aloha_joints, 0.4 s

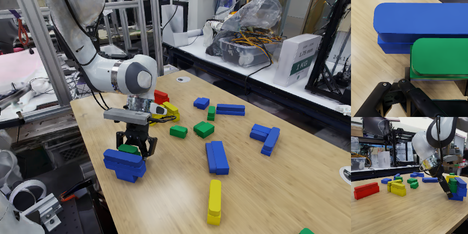R joints 1 19 18 -138 -19 125 -5, 338 79 22, -42 -32 -85, -62 79 0, 63. Camera 224 -390 507, 43 71 -56, 83 -55 -5
[0.012, 0.334, 0.306, -2.409, -0.331, 2.180, -0.079, 0.72]

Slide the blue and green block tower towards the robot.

[0.016, 0.334, 0.300, -2.413, -0.337, 2.185, -0.076, 0.33]
